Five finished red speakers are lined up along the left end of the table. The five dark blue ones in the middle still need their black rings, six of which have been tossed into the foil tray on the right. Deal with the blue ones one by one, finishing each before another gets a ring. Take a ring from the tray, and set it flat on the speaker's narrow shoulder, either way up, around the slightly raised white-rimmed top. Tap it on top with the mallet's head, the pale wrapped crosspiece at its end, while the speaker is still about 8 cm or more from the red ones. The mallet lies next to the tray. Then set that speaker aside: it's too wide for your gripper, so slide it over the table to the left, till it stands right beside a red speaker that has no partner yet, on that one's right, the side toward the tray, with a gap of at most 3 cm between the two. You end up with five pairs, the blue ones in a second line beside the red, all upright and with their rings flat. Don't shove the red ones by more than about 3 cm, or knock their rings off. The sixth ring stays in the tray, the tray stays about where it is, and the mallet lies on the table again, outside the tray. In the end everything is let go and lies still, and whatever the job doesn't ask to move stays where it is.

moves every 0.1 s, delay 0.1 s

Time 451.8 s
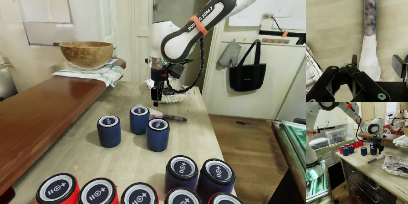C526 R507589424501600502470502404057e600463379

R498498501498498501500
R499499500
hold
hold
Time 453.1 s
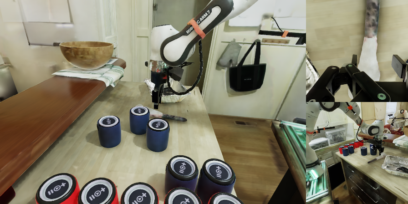C526 R508595424501600499476499403057e598466381

R497524504
R497518504
R497513504
R498511503
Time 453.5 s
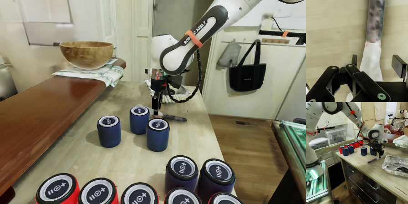C526 R507602424501600498476498403057e596470383

R498510503
R498510504
R498510504
R499509504
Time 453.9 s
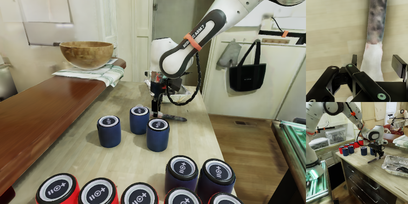C526 R507605424500600498476498403057e595471384

R499506504
R499504504
R499502504
R499500504
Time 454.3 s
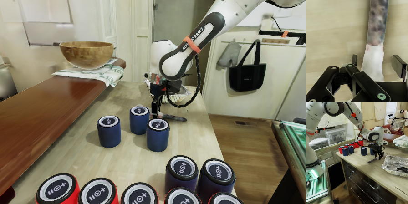C526 R507606424500600497476498403057e595472384

R500500504
R500500504
R500501504
R501501503
R501501501
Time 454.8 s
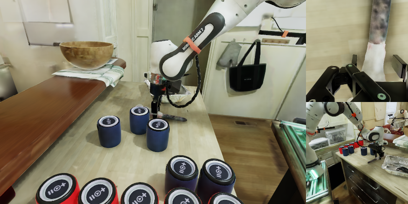C526 R507606425500600499478499403057e594472384

hold
hold
hold
R501500499500501500460
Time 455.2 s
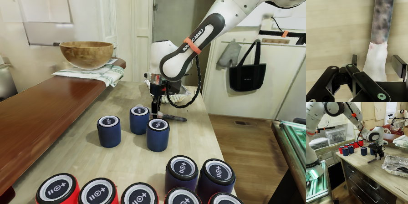C526 R507607425500600499478499402057e594473384

R501500499500501500460
R501500499500501500460
R501500499500501500460
R501500499500500500464
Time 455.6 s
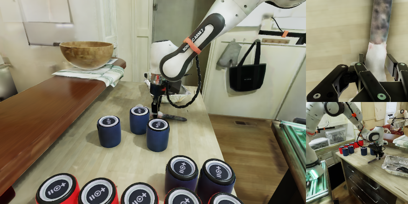C526 R507607425500600499477499403037e594473384

R501500499500500500464
R501500499500500500464
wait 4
R502488498
R504477498
R505455497500500498490
R505433497500500497490
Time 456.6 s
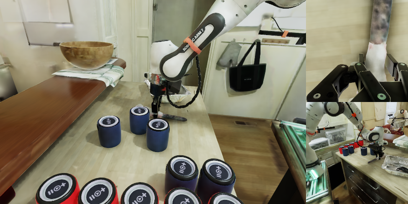C526 R507605425500600500477500403037e596471383

R506415497499500495490
R505427495499500495490
R505426494498500495490
R506428489497500494490
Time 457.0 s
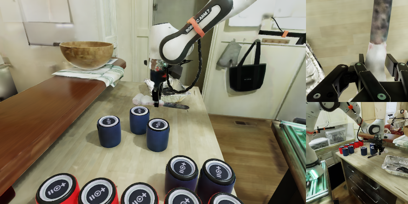C526 R508587426504600501477502403037e600463380

R507424484496500493490
R510435473496500493490
R514448462496500494490
R517463455496500495490
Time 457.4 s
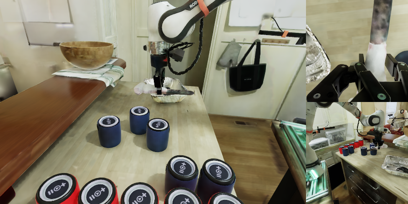C526 R510571421510599500477502403037e604457375

R521478450496500495490
R525486448496500495490
R528490447497500495490
R523489461497500497490
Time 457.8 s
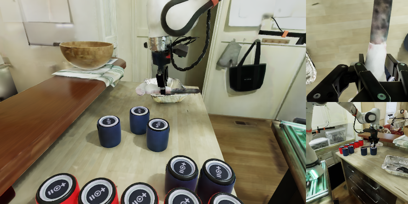C526 R515569408515599498478502403037e607453370

R523488461497501497490
R523487460497501498490
R524488455497501497490
R518487463
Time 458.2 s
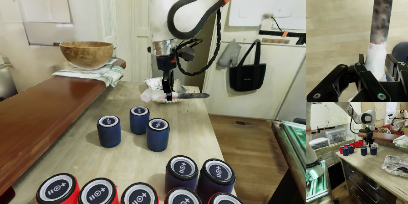C526 R521570398519598497477501403037e610450367

R519487461
R520488459498500498490
R522489454498500498490
R517488464
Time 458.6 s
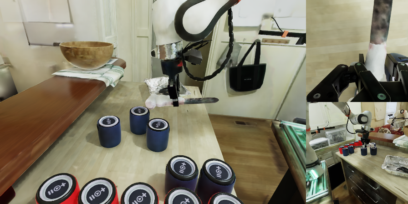C526 R526571388523597497477502403037e612447363

R516488464498500499490
R515488466498501499490
R515488466
R514489468497501499490
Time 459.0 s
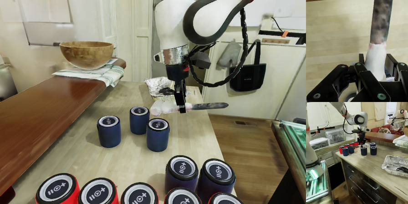C526 R530572378526597496477502403037e615446360

R511488473
R509487477
R507487481
R505487483
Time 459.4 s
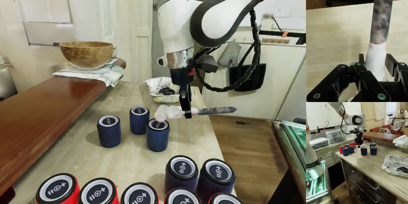C526 R534572372527596495477502403037e616444358

R504487484498500501490
R503487484
R503487484
R503487484
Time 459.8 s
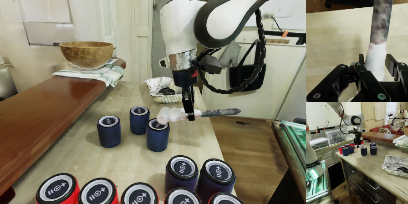C526 R535573369528596495478502403037e617444357

R501487487
R500486490
R498486492
R498486493
